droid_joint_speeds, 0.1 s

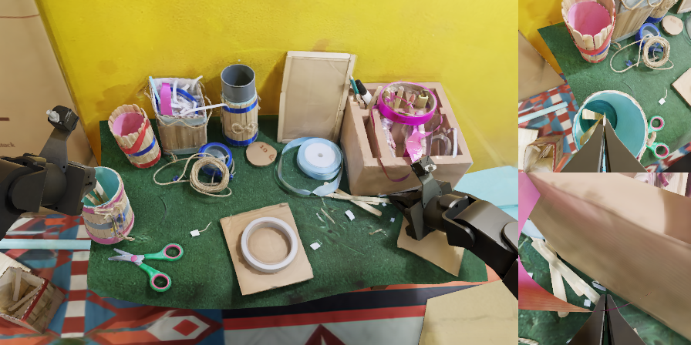R joints -32 34 40 -64 -42 17 27, 567 -245 15, 66 39 -64, 52 -85 1, 2. L joints 52 -48 -58 77 73 -3 -50, 563 283 132, 48 -35 -81, -43 -89 14, 0. Camera 184 93 738, 53 -10 -84, -10 -99 6

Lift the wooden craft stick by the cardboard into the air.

[0.23, 0.07, -0.04, -0.35, 0.02, -0.22, 0.05, 0.98, 0.00, 0.00, 0.00, 0.00, 0.00, 0.00, 0.00, 1.00]
